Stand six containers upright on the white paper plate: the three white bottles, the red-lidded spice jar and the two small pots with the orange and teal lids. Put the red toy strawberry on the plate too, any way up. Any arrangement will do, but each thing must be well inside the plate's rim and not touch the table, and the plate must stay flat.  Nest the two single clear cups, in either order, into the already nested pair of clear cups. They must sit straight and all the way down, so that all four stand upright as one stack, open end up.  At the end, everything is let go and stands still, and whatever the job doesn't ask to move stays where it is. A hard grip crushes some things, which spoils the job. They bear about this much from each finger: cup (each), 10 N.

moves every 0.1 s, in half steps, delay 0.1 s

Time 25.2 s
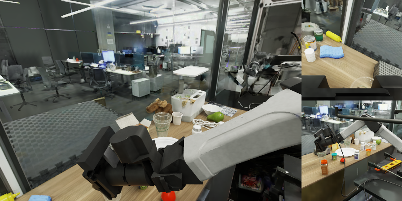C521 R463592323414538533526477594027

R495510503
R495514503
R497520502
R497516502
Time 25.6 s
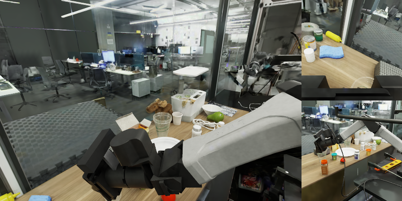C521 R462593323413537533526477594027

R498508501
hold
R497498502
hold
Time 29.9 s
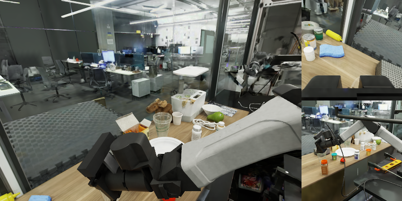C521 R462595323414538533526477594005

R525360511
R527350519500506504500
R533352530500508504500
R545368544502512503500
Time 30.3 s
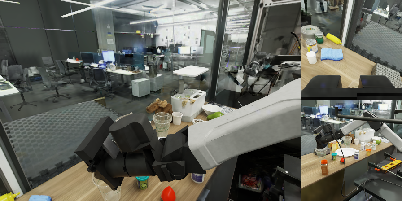C521 R464583323414539533526477594005

R556386556500514500500
R566408564499516498500
R570424568498518497500
R574440571498520497500
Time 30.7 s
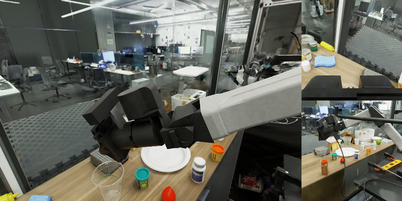C521 R468569330414536537531477592005

R579456571499520494500
R582468569499520494500
R584476568496520493500
R585478569496520493500
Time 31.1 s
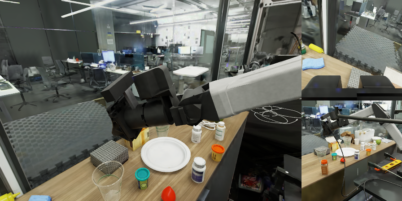C521 R475563341417535544538477590005

R585472569497520495500
R586470567497520495500
R585466565498520497500
R584466563498520497500
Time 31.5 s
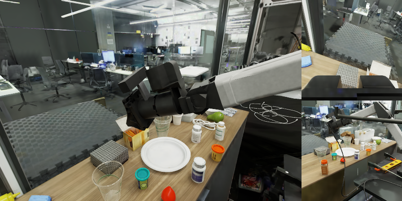C521 R484562353422536551545477586005

R583468561498520497500
R583470561498520497500
R585472562497520495500
R585472562497520495500
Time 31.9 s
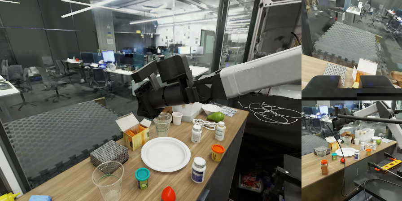C521 R491559364426535557553477582005

R583472559497518495500
R567472538497514495500
R561466530498512497500
R553462525499512498500
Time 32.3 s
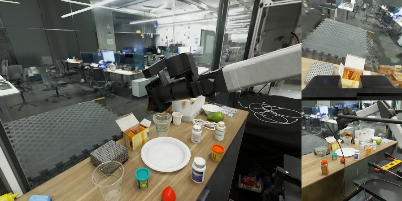C521 R500560375432537563559477578005

R551456526500512500500
R550452524500510500500
R548450524501510502500
R543446519501510502500
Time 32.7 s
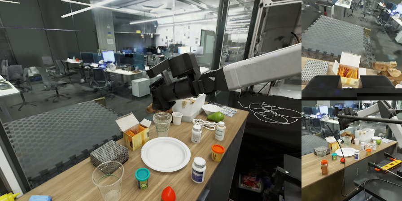C521 R504561379435539565561477576005

R536444514502508503500
R532442512502508503500
R533444514502508503500
R536444514502508503500
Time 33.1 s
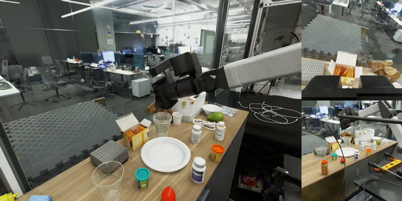C521 R506560381436539566563477574005

R536448514502508503500
R532452507501506502500
R527452503
R522450499
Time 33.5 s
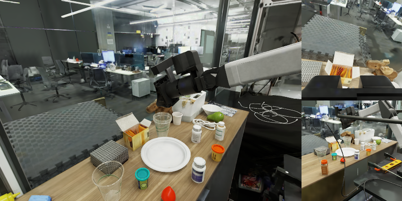C521 R508560384437539567564477573005

R521452497
R521454497
R521454497
R520456498
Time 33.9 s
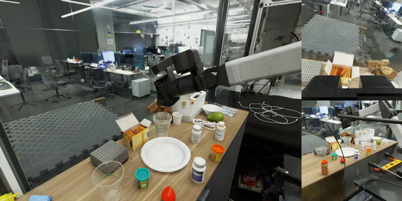C521 R508559383437540567564477573005

R516462500504504503500
R510480501
R504500503
R501516502
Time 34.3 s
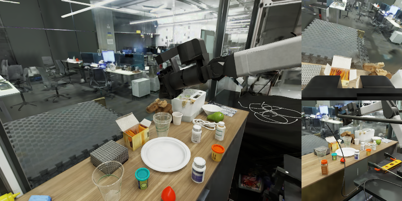C521 R510551383437537568565477573005

R501518502
R499518503
R499516503
R499516503
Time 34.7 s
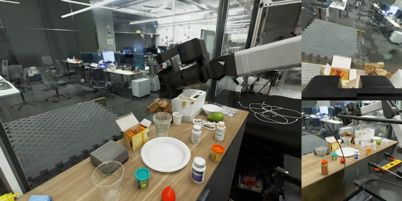C521 R510551383437537568565477572005

R498516501
R498516501
R498516501
R498516501
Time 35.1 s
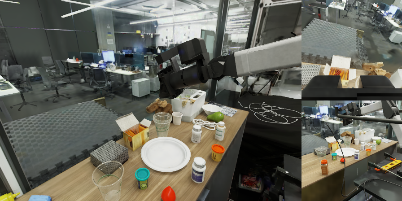C521 R511551383437537569565477572005

R484522484497496499500
R470528467497492499500
R454538446497488499522
R443546431500484500522
R432554416500482500511
R430552416500480500500
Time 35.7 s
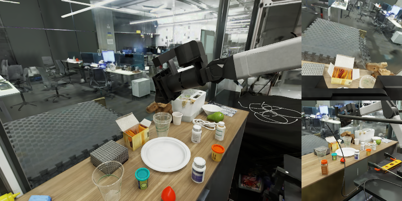C521 R507554378435538566563477574029

R431542422502482503500
R436538431503484505500
R439544431500484504500
R438550430500484504500
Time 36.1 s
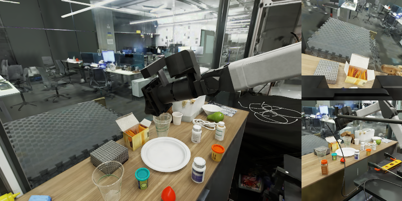C521 R497559366430538560555477580028

R438554427499484503500
R439554424499484503500
R439552424499484503500
R439550424500484504500
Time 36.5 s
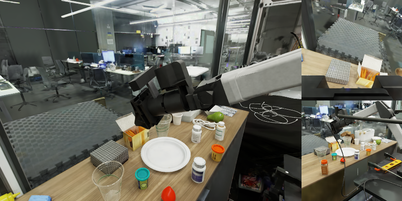C521 R489565356425539554548476584028

R440548426500484504500
R440546426500484504500
R439544424500484504500
R436536426499484507500
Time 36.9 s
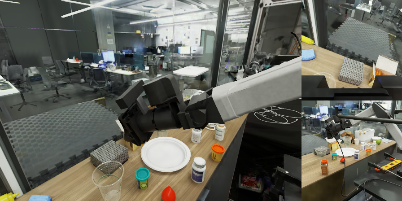C521 R482572346422540548541476588028

R433528425500484509500
R430514429501484511500
R443496447502488512500
R446492452502488515500
